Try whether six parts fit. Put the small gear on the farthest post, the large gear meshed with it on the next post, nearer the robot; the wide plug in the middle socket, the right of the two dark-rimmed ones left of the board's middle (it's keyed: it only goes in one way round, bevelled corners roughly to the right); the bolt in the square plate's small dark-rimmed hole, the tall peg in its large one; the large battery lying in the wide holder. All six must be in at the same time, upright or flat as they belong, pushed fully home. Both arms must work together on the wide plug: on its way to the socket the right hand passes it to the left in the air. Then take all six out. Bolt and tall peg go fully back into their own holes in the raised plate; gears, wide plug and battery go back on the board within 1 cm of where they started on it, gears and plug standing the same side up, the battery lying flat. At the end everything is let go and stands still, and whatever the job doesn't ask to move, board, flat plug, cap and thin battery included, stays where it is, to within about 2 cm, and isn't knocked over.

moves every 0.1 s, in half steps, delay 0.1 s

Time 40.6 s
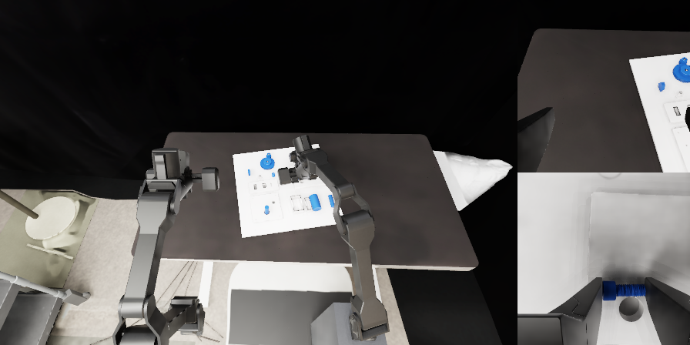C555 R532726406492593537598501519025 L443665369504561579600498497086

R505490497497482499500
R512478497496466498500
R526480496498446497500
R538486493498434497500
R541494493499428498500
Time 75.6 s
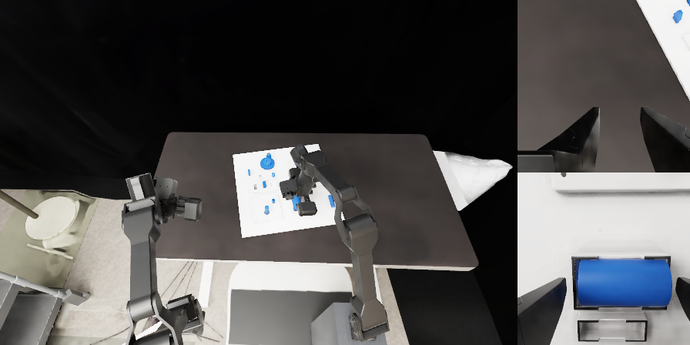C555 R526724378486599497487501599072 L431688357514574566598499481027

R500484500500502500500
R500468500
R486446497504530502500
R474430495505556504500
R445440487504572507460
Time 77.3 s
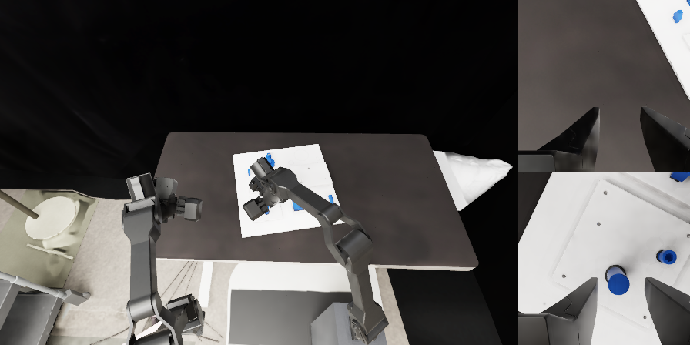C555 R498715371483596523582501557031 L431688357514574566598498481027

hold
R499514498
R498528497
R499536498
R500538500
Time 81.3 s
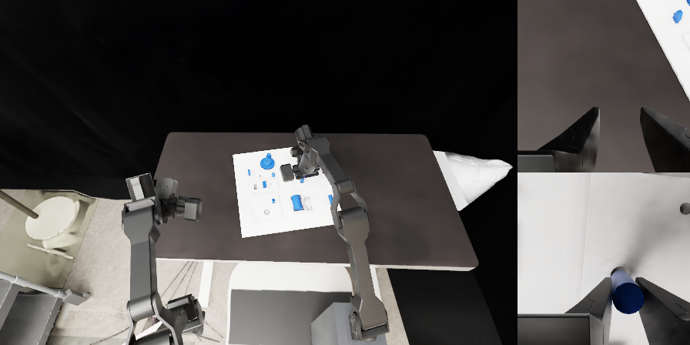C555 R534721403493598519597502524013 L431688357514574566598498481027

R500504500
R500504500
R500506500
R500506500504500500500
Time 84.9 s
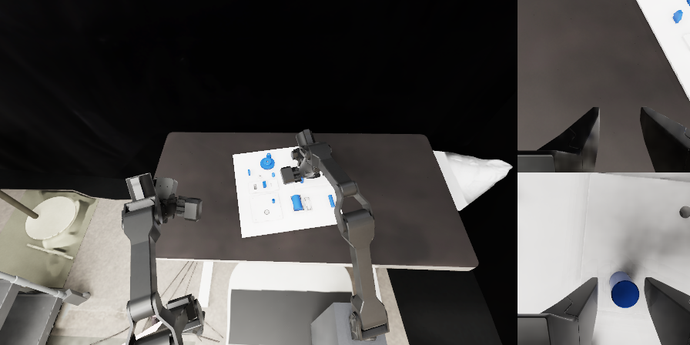C555 R534721403492596527597501524030 L431688357514574566598498481027

R465458470506490501500
R432474448509482504500
R407494431511476507500
R402502427513476506500
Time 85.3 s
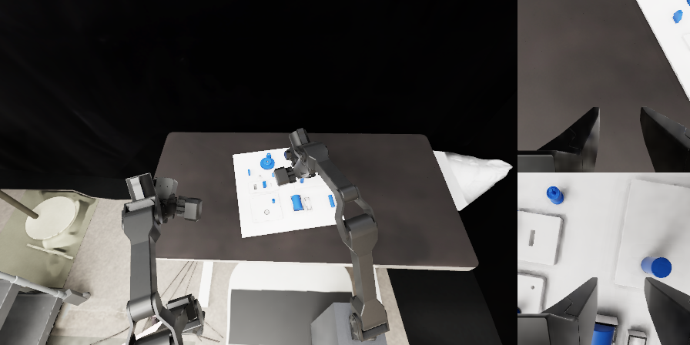C555 R525713396488594531595501532030 L431688357514574566598498481027

R408518428513478506500
R414532434512478504500
R445540457508484502500
R473542479506490501500
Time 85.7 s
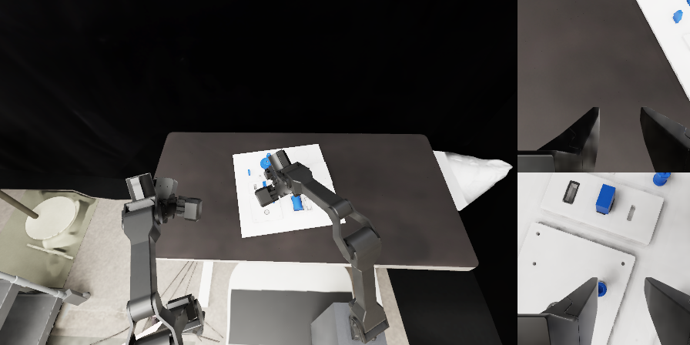C555 R507716383479591536588502547030 L431688357514574566598498481027

R494526494
R501510497
hold
hold
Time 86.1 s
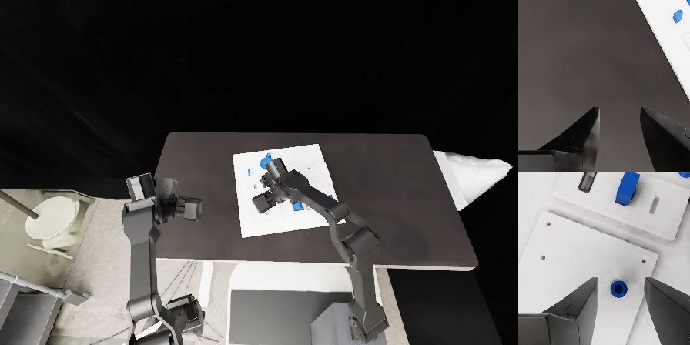C555 R505720381477590537587501549030 L431688357514574566598498481027

R499514498
R498526497
R500530496
R501526497
R500514500500500500476
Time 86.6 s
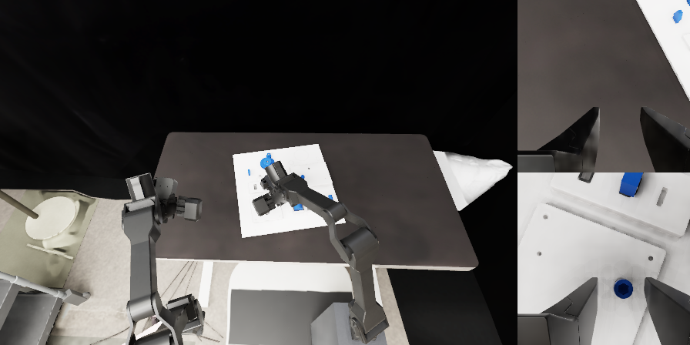C555 R505724381477590537587501550030 L431688357514574566598498481027

R500508500500500500476
R502504499500500500489
hold
hold
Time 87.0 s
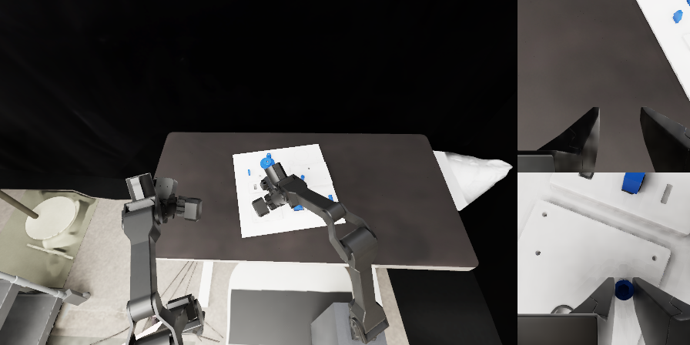C555 R505725381477590537587502550009 L431688357514574566598498481027

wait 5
R500492500
R500480500
R506464506500504500500
R512452511500508500500
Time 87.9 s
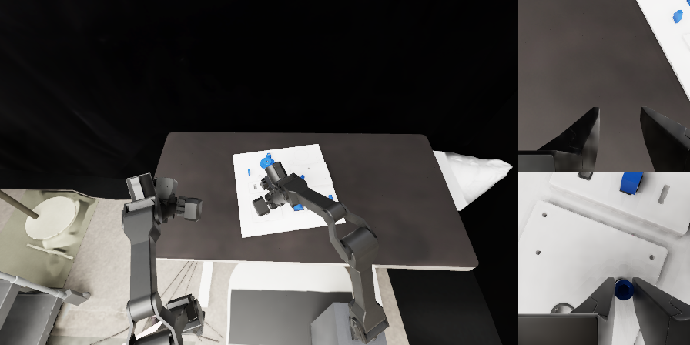C555 R505723381477590537587502550009 L431688357514574566598498481027

R540450541501514502500
R564456569503518501500
R583470587503522501500
R589486593501522502500
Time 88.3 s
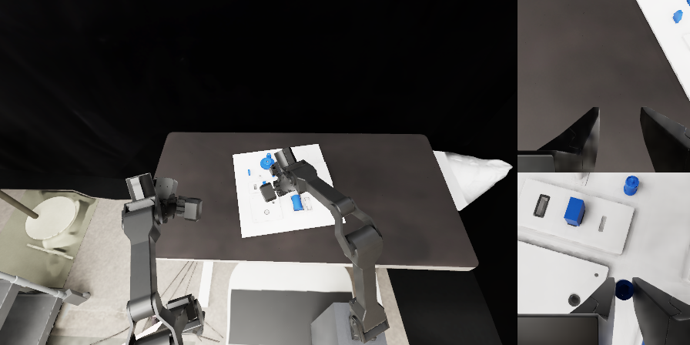C555 R517715393483590540592501538009 L431688357514574566598498481027

R592494594501522502500
R592494594501522502500
R584502589502520503500
R579506585504520502500
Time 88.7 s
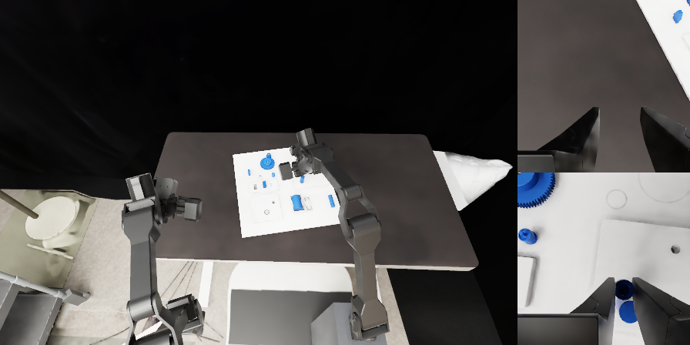C555 R536715411489589543597501523009 L431688357514574566598498481027

R551520555503514501500
R526528531501510502500
R505518511
R503504505
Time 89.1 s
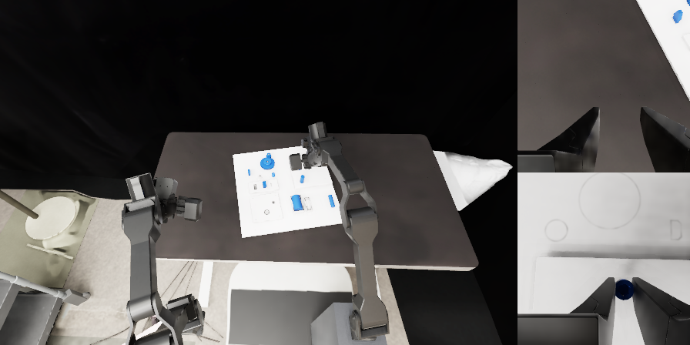C555 R543720418491589544599502516009 L431688357514574566598498481027

R499494503
R497496502
R498496501
R498496501
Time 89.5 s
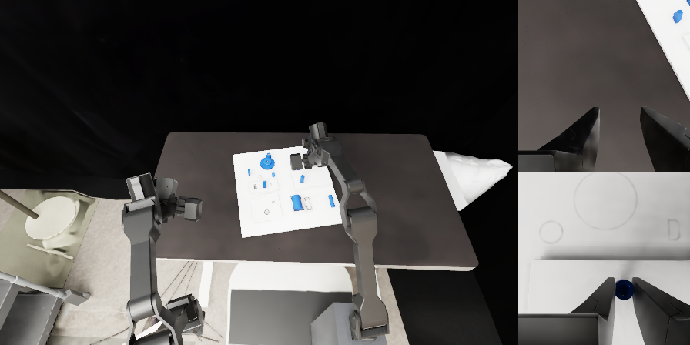C555 R543720419491589544599502515009 L431688357514574566598498481027

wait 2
R500504500493500497500
R497508499485500495500
R499508503488500496500
R500510500
R500510500
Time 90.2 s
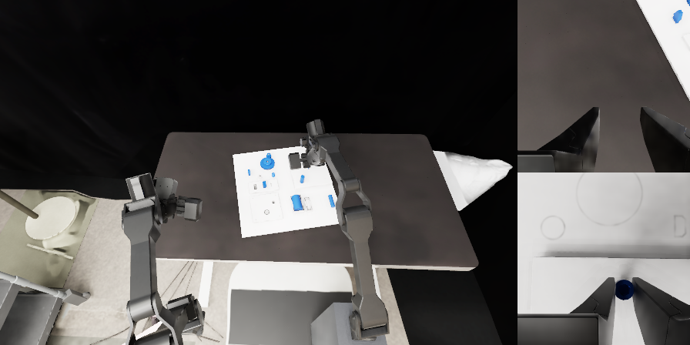C555 R542721419493592538599501516009 L431688357514574566598498481027

R500510500
R500504500
R500508500
R500508500506500501500
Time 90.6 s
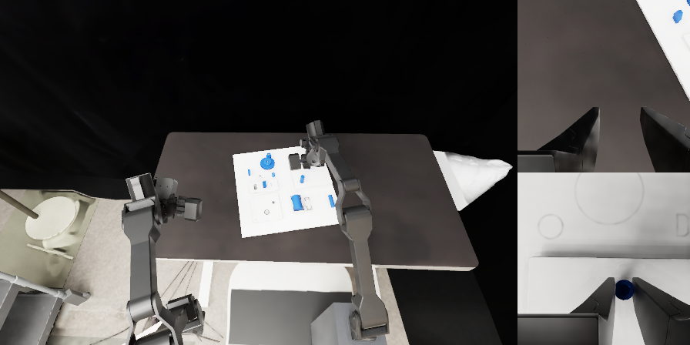C555 R542722419493592538599501516009 L431688357514574566598498481027

R500506500511500503500
R500506500506500501500
R500506500
hold
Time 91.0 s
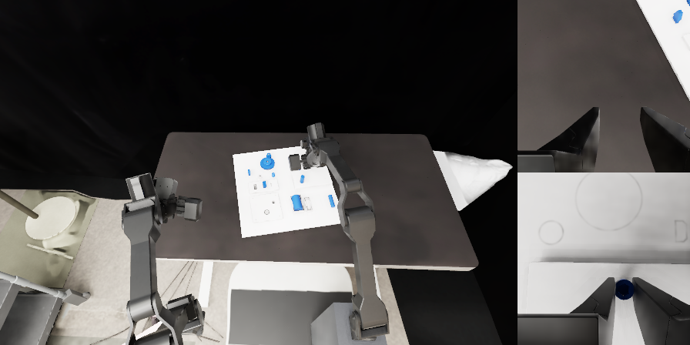C555 R543722419492590543599501516009 L431688357514574566598498481027

R502506499
R501506497
R499506498
hold
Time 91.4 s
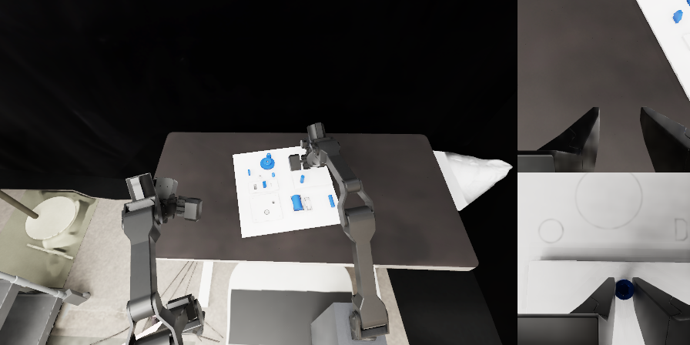C555 R543722419492590543599501516009 L431688357514574566598498481027

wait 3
R502494499497500499500
R503488498492500498500
R502488499
R501490502
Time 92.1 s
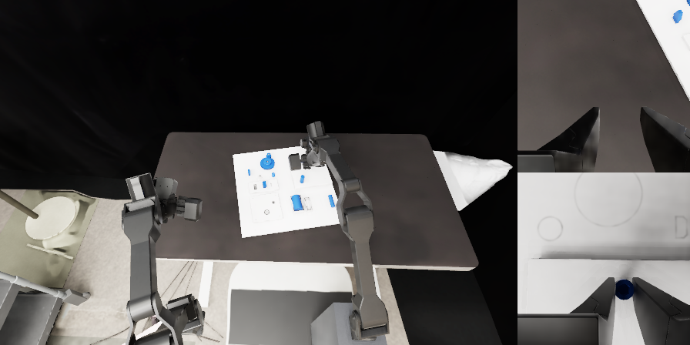C555 R543722418493592538599501516009 L431688357514574566598498481027

R498494504
R499496503
R497498502
R499498503
